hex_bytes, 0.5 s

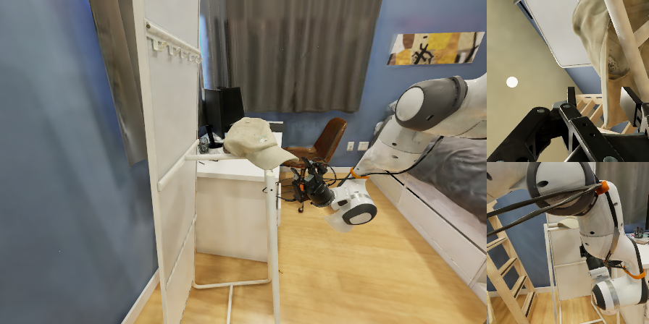R 180 259 570, -57 -81 -9, -73 56 -40, 48. Camera 481, -1 39 92, 100 3 0

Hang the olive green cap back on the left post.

7A18AFA59826816706736
